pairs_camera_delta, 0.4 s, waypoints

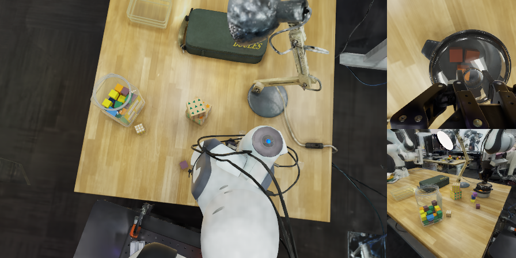R 159 95 992, 0 21 98, -88 -47 10, 28. Camera 1109, 0 -20 -98

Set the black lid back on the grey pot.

position x=+4 y=-5 z=+4 rotation rx=+0.1 ry=+0.1 rz=+0.1 grip=-28
